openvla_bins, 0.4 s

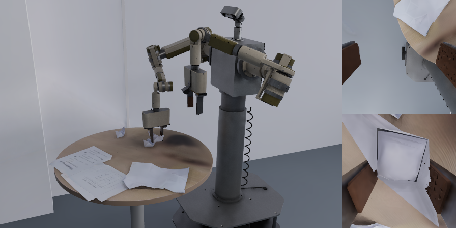R -78 138 1952, 1 93 37, 91 -16 38, 49. L 101 -27 1499, 2 94 34, -35 -31 88, 84. Camera 872, 0 -94 -34

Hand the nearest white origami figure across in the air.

105 134 105 127 213 159 145 128 128 128 128 128 128 255
